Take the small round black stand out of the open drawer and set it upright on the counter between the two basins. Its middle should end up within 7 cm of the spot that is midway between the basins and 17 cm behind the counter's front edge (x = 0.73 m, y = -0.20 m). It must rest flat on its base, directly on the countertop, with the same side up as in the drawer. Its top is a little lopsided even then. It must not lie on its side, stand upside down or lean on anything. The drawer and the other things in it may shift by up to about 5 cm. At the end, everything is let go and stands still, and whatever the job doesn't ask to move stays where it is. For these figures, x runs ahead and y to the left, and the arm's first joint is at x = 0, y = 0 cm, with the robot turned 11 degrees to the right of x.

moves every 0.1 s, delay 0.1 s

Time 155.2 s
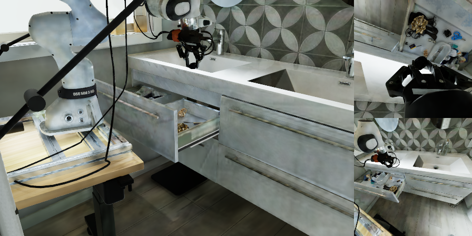C523 R520570572509598520412499548045e436448496

R549466510498509500490
R552472511497508498490
R542477508496505497490
R553480510497507498490
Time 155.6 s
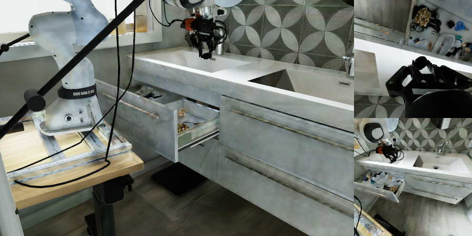C523 R533563576510598520415498553045e441450499

R563484512497508499490
R573496516499509500490
R578508519500509502490
R575524519501508503490
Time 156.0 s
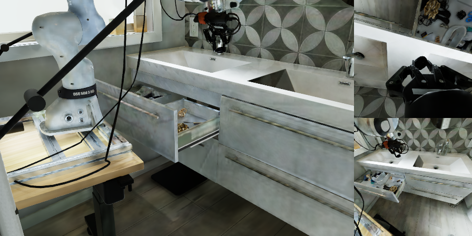C523 R549559579514598516418503557045e451455501

R572534519501507504490
R561539517501506503490
R552539515501505503490
R539534511500504502490
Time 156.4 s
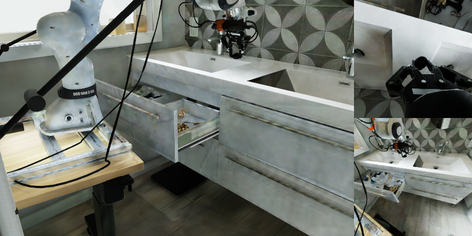C523 R567568584513598517420501559045e469468502

R530529507500504501490
R522523504499503500490
R517519501499503500490
R513515499499503500490
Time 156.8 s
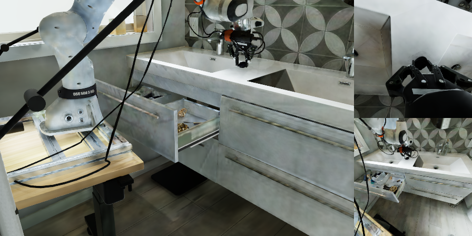C523 R575578587512598518420499560045e477478505

R510513498499503500490
R508511498499503499490
R507510497499503499490
R507506498499503499490
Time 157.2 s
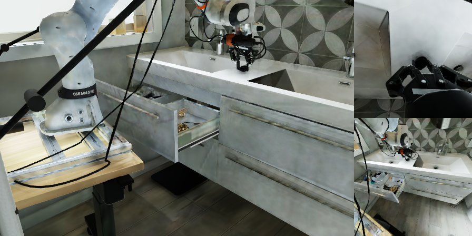C523 R576582587511598517420498560045e479481506

R507503498499503498490
R507501498499503498490
R506501497499503498490
R506501497499503499490
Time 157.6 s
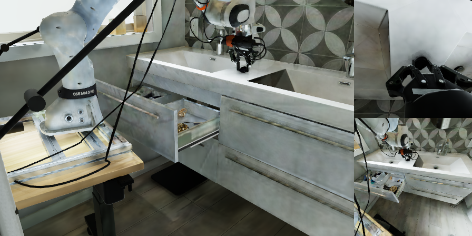C523 R576583587511598517420499560045e480482506

R506501497499504499490
R505501498499503499490
R503501498
R501501499
hold
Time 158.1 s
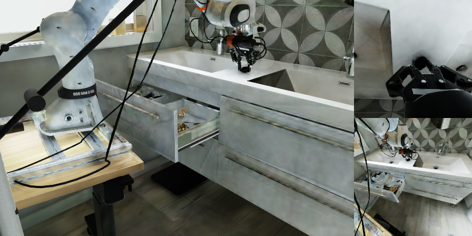C523 R578583587512598516421500562045e480482507

hold
hold
hold
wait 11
R499501499500500500524
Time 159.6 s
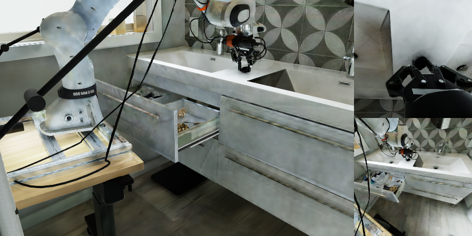C523 R578583587512598516422500562045e480482507

R499501499500500500524
R499501499500500500524
R500499501500500500518
R500496504501500500508
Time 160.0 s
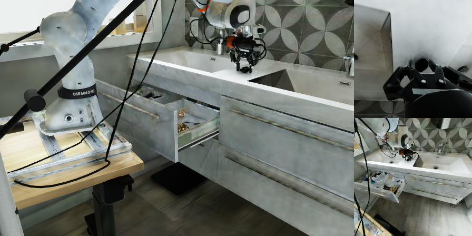C523 R577584585512598515422500562066e480482507

R501495504
R501495504
R500495503
R500496502
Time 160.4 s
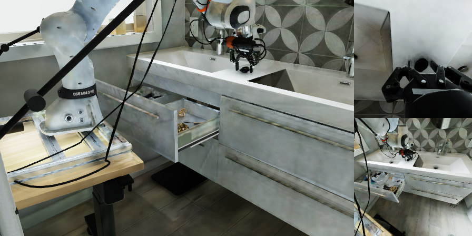C523 R578584586512598515422500562070e480482507

R500496502
R500497501
R500498500
R498489499500500500517
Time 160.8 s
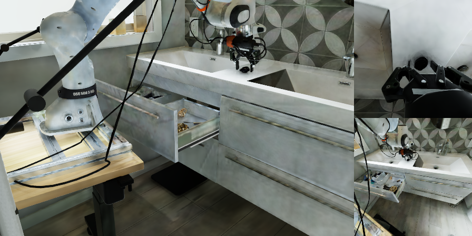C523 R578583586513598516422500562070e480482507

R497479498500500500517
R494465494500500501514
R489455490500500501505
R485453485
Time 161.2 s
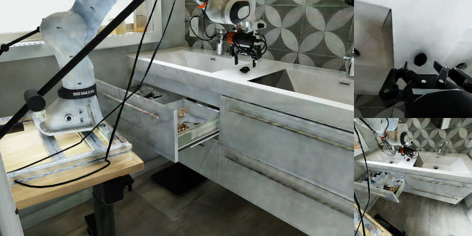C523 R579578587514598517422500562087e478480507

R481455482
R480464482498498502500
R481471484498498502500
R484484488498497502500
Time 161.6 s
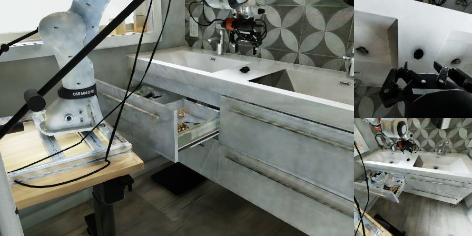C523 R577563585515597517423500564087e473473505

R487494491499497502500
R489500493499497502500
R490503493500497502500
R492502494500497502500
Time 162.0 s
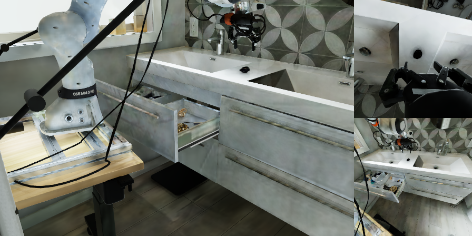C523 R575560583514598516423501564087e471470504

R492501494500497502500
R494499495
R495499497
R497498498
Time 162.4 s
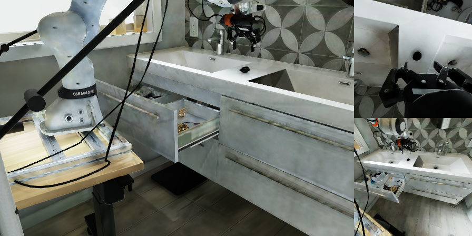C523 R574561582512598516422499563087e470470504

R498499500
hold
hold
hold
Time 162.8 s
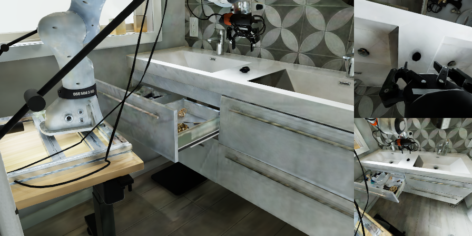C523 R573560582512598516421500562087e470469504

hold
hold
hold
hold
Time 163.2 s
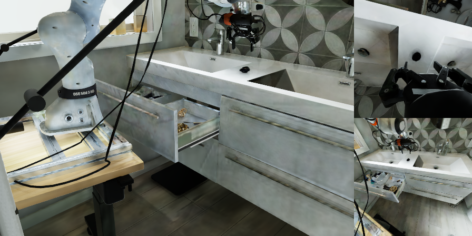C523 R573560582512598516421500562087e470469504

hold
hold
hold
hold
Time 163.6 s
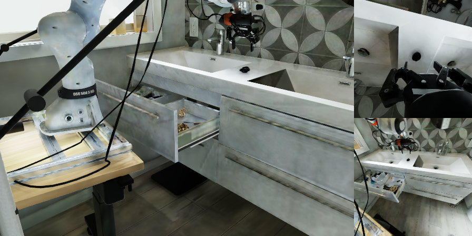C523 R573560582512598516421500562087e470469504

hold
hold
hold
hold
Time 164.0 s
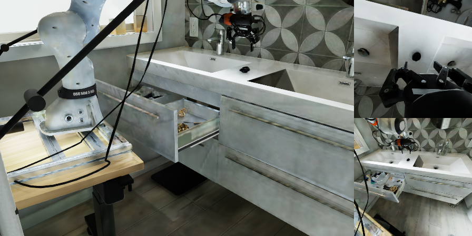C523 R573560582512598516421500562087e470469504

done
